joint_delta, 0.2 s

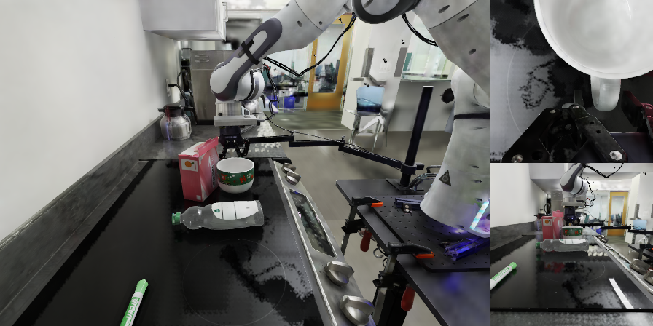R joints -14 42 -17 -93 27 124 37, 590 -276 46, -3 22 -97, 99 14 0, 48. Camera 573 511 403, -3 -91 -40, -100 4 0

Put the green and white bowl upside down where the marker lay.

R500500500500500500500461
